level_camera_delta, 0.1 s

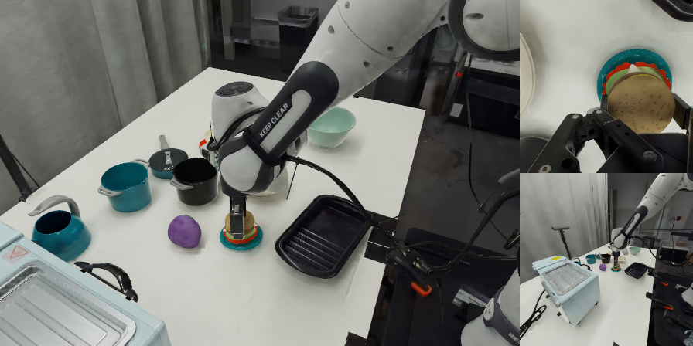R -47 641 610, 0 100 0, -1 0 -100, 68. Camera 682, 0 62 78, 100 0 0

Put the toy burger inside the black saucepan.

R501474500500500500460
